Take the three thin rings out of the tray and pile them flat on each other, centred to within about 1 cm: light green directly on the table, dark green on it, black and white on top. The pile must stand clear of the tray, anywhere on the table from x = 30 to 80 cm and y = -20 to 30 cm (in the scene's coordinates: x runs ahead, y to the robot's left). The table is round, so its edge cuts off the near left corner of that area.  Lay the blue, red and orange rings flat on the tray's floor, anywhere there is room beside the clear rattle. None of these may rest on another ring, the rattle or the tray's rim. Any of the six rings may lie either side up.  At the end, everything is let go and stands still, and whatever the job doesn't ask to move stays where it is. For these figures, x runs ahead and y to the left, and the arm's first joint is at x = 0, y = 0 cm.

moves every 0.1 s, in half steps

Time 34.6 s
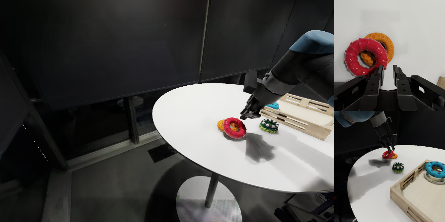C529 R577572365487590543541466584018

R463510481505498503500
R491506494
R500504498
R500504498
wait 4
R498506502497500496529
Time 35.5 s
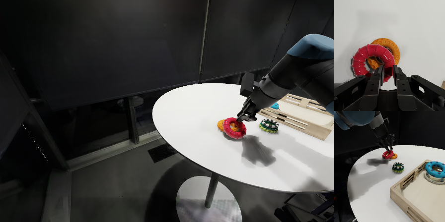C529 R574573363487589543541465584019

R497510507493500495529
R496512511491500496527
R498508509493500497516
R498508509
R499508506
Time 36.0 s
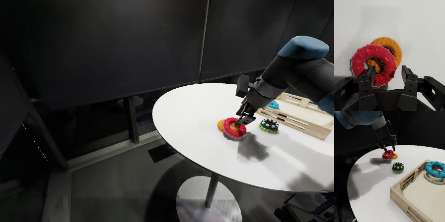C529 R574575364489591539540468586047

R500508508
R499506506
R499506506
R499506506
R499506506
